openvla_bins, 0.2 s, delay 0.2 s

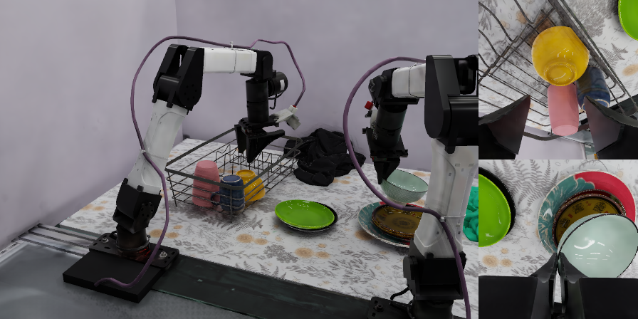R 333 41 1036, 7 68 73, 100 -2 -8, 4. L 23 -16 1194, 6 92 39, 31 35 -88, 72. Camera 579, 0 -92 -38

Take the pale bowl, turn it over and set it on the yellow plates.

129 132 129 126 130 122 0 129 128 128 127 128 127 203
